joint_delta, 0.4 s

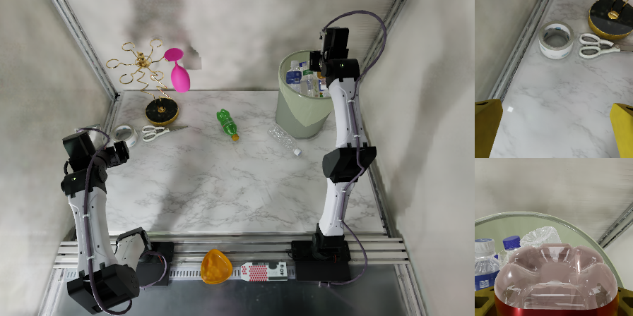R joints 4 122 142 -52 15 -5, 575 -324 362, 83 -22 -52, -13 -97 20, 56. L joints 23 52 55 -42 3 3, 273 403 251, 74 23 -63, 30 -96 0, 81. Camera -166 -6 965, 50 -1 -87, -1 -100 1

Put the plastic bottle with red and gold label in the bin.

R457466371626481552480 L500500500500500500501
